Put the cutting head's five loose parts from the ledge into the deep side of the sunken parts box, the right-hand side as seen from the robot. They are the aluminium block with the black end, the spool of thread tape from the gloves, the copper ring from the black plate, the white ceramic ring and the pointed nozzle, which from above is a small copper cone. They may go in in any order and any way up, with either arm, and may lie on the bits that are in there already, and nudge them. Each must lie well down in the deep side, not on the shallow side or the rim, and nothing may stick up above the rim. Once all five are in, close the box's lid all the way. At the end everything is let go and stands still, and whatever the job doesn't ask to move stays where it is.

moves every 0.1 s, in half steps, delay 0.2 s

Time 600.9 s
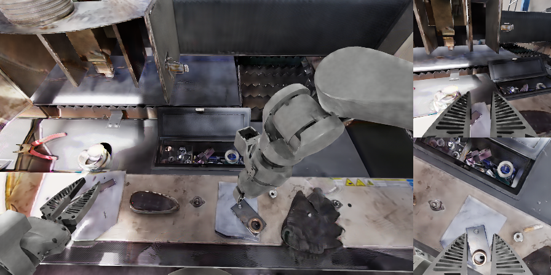C553 R525637299497600505591501541048e588536249 L421626303520534592598502478039e389591141

R523548454499492496500
R513550469e510500491
R506540480e504492496
R496508504
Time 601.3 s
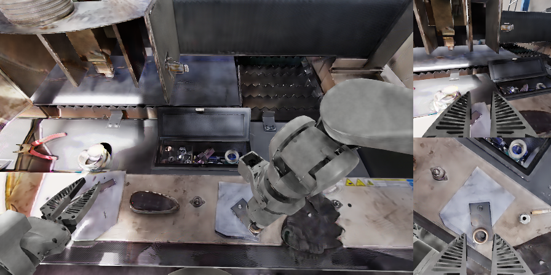C553 R532643284502600500585499552052e593534245 L421626303520534592598502478039e389591141

R497498506
R498496504
R498496504
R498496504
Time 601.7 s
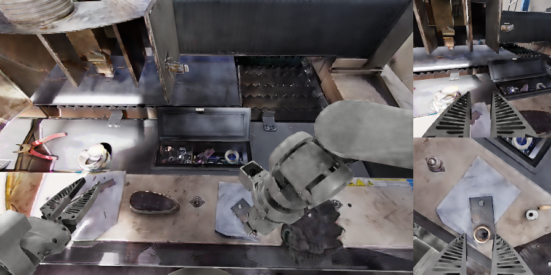C553 R532647282502600500585499552052e594533245 L421626303520534592598502478039e389591141

R500496506
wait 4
R503510503
R505522506
R504528502
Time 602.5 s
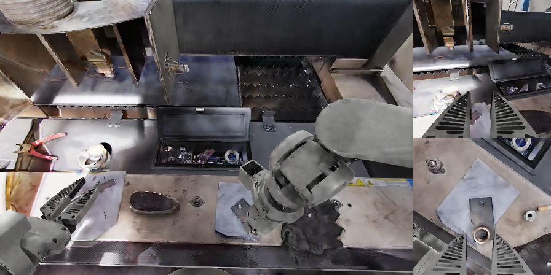C553 R532646283501600501585498552052e594533244 L421626303520534592598502478039e389591141

R502528496
R499518496
R499508496e496496504
R499504499499500501495
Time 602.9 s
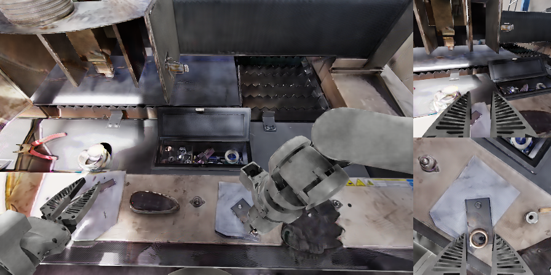C553 R533650284502600501585498552052e594535245 L421626303520534592598502478039e389591141

R498498504500500500495
R500498503501500499490
R500498500500500500490
R497500497499500501490
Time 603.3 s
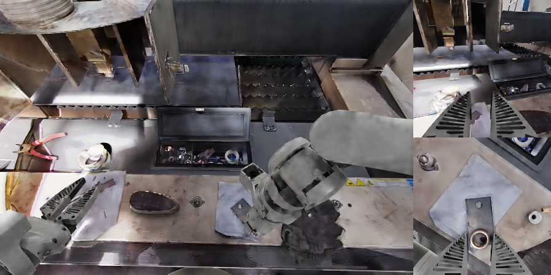C553 R533651283501600501586499552044e593535245 L421626303520534592598502478039e389591141

R499500499500500500490
R500500500500500500495
R500500500500500500495
R500490500500500500495
